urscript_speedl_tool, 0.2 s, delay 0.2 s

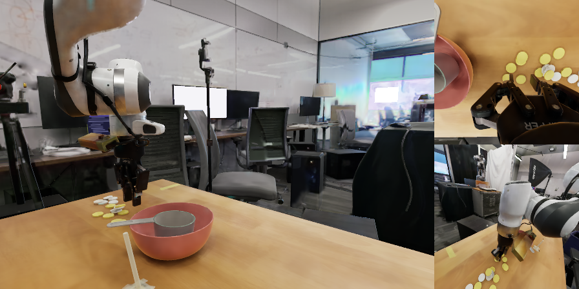R -226 229 646, -1 100 -1, -73 -1 68, 39. Camera 285, 0 14 99, 100 2 0

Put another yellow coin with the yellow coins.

speedl(in_tool([0.067, 0.096, 0.012, 0.01, 0.01, 0.53]), a=5)
rq_move(137)
